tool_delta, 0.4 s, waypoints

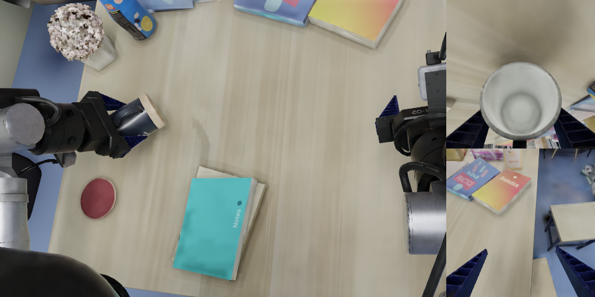R 52 729 288, -3 59 81, 100 0 4, 103. L -507 795 338, 23 92 31, -48 -17 86, 77. Camera 866, -35 89 29, 93 36 0

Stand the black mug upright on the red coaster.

L505502487490513532459
